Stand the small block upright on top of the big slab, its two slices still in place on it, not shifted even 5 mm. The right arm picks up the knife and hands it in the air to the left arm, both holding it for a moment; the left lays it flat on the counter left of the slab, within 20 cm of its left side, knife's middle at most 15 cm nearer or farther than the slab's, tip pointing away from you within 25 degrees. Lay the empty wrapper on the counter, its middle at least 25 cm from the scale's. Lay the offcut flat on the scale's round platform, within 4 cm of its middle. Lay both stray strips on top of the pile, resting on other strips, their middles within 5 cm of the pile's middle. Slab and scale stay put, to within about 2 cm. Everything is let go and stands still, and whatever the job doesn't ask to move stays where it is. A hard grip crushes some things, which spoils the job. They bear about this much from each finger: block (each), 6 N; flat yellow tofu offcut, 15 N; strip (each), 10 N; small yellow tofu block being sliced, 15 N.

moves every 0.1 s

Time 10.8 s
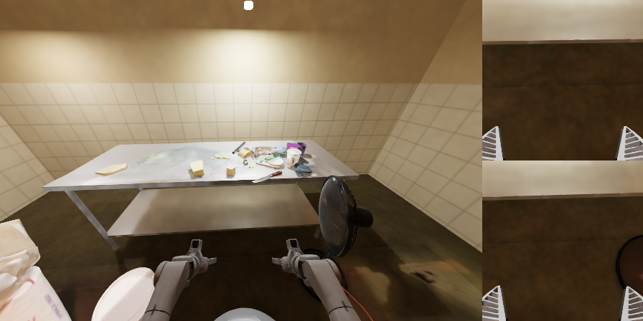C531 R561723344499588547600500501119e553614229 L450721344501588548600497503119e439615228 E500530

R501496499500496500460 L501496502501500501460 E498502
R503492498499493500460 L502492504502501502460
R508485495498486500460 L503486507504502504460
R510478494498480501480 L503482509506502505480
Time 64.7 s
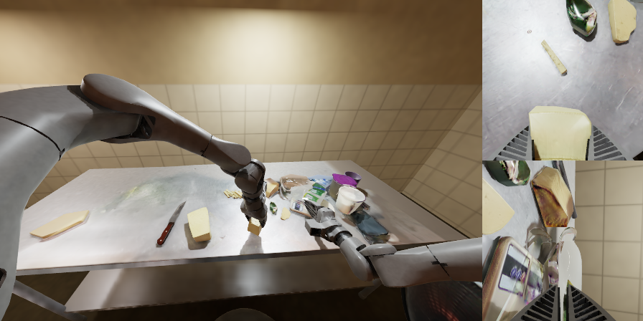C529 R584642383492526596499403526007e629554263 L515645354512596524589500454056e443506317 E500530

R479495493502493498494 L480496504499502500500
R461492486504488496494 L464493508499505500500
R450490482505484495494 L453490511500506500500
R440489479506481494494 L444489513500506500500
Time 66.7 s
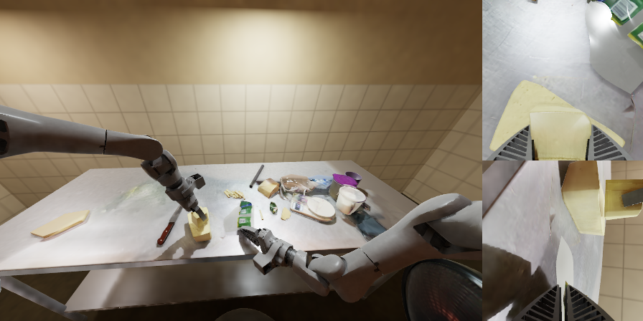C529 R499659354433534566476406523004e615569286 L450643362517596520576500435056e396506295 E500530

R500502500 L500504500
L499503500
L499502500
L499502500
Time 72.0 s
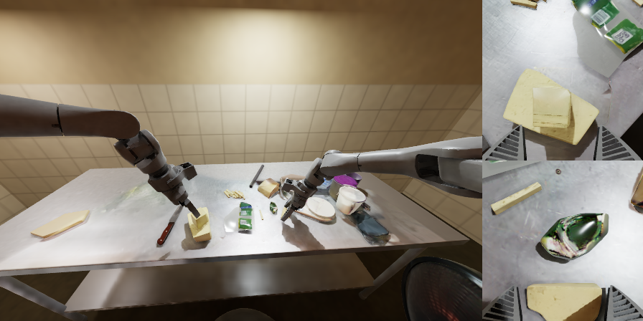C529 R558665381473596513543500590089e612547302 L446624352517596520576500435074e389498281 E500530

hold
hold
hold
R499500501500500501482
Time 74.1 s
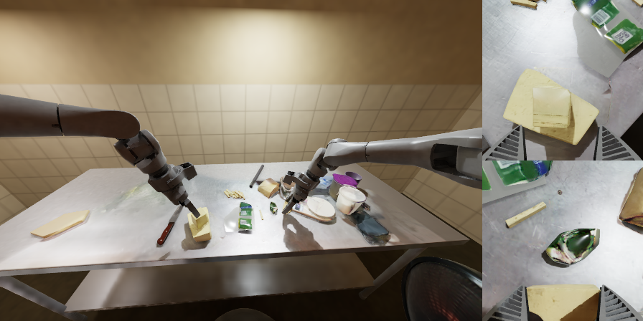C529 R558653381473595513542500591073e614542301 L446624352517596520576500435074e389498281 E500530

hold
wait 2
R511499502
R520498503500502500500
R538497506500505500500
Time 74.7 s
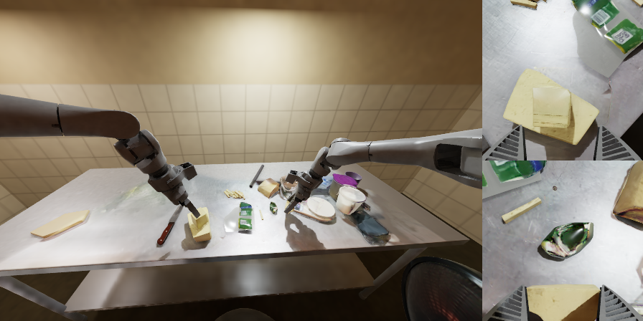C529 R562652382472595513544501590073e615541299 L446624352517596520576500435074e389498281 E500530

R549497506500507499500
R559497508501508499500
R562496508501508500500
R565496507500509500500
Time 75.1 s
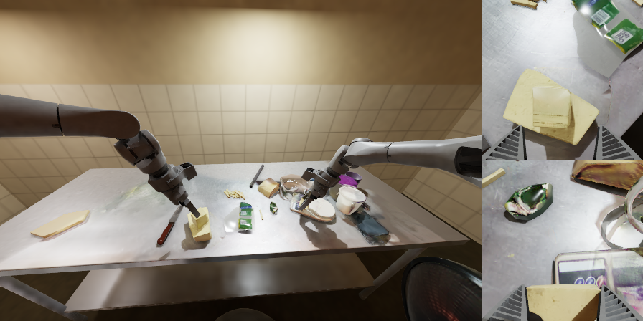C529 R584650385474595516553501585073e619542294 L446624352517596520576500435074e389498281 E500530

R565496507500509499500
R557498506500507499500e502510494
R548501504500506499500e500512497
R533510499499505500500
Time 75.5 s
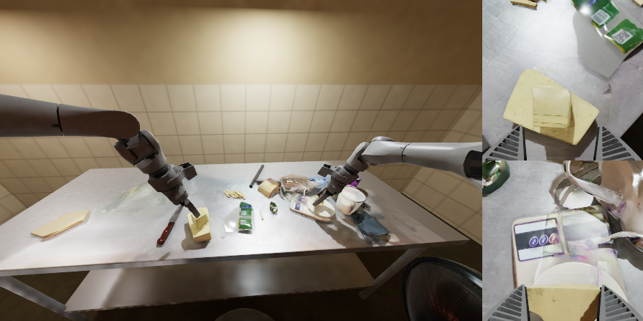C529 R604648389476595519561500579073e619545293 L446624352517596520576500435074e389498281 E500530

R523513498
R510514500
R503515499
R499512499
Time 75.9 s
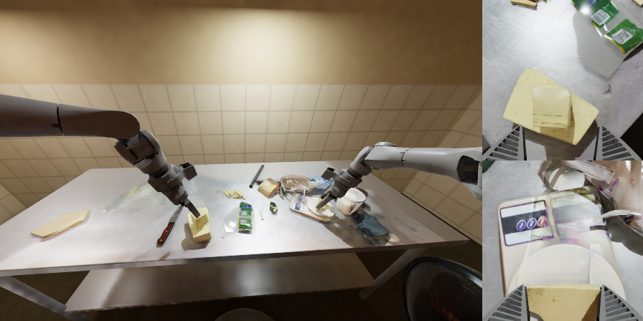C529 R608653389476595518562500578073e619547293 L446624352517596520576500435074e389498281 E500530

R499509500
R500505501
R500502501
hold
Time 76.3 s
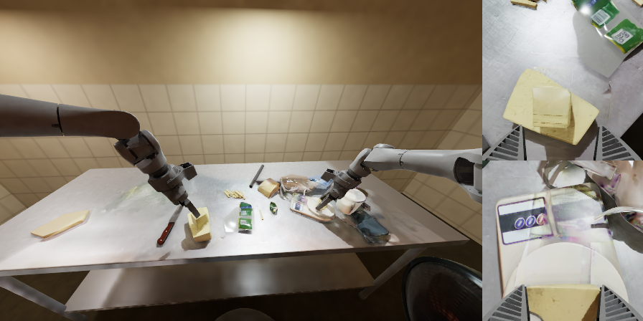C529 R608655389476595518562500578073e618548294 L446624352517596520576500435074e389498281 E500530

hold
hold
R500501500500500500518
R500501500500500500518
R499500500500500500511
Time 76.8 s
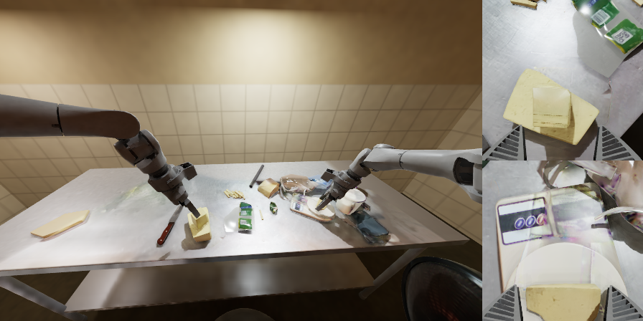C529 R608655389476595518562500578088e618548294 L446624352517596520576500435074e389498281 E500530

hold
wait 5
R503490498
R505480496
R506469493
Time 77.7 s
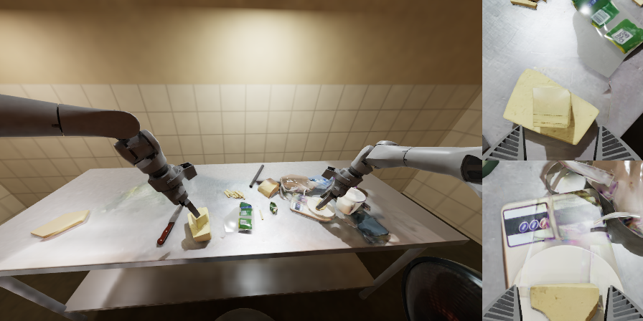C529 R608650388476595519562501578089e620546292 L446624352517596520576500435074e389498281 E500530

R506462491
R504467493
R503476495
R502489496
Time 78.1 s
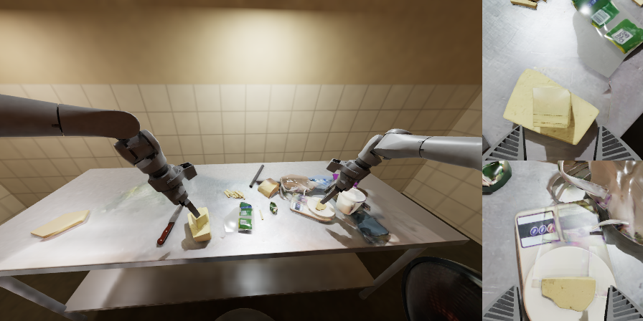C529 R609639386476595519562500578089e622541289 L446624352517596520576500435074e389498281 E500530

R502497498
R503501498
R503502498
R503502498
R502502498
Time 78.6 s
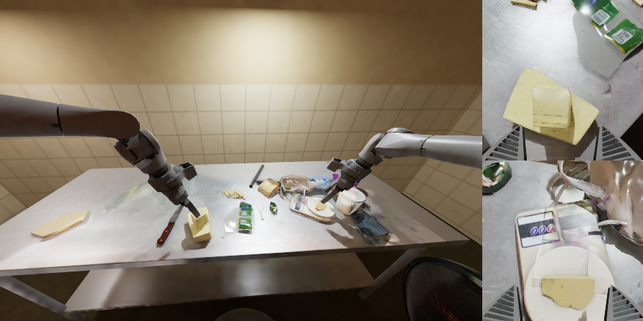C529 R609638386476595519562500578089e623541288 L446624352517596520576500435074e389498281 E500530

R501501498
hold
hold
hold
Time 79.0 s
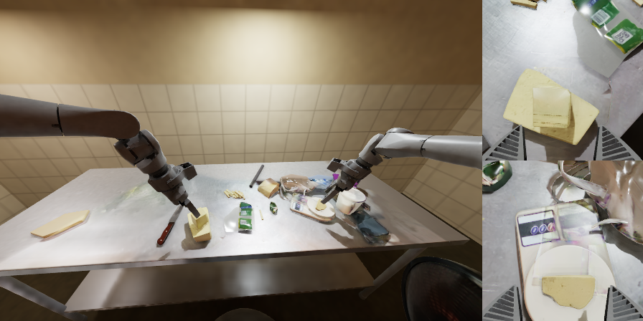C529 R609638385476595519562500578089e623541288 L446624352517596520576500435074e389498281 E500530

hold
hold
hold
hold
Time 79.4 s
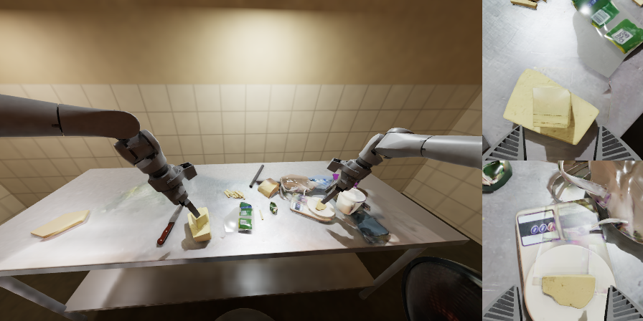C529 R609638385476595519562500578089e623541288 L446624352517596520576500435074e389498281 E500530

hold
hold
hold
hold
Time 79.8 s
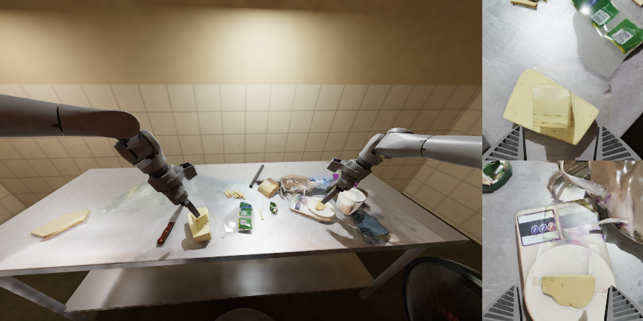C529 R609638385476595519562500578089e623541288 L446624352517596520576500435074e389498281 E500530

done
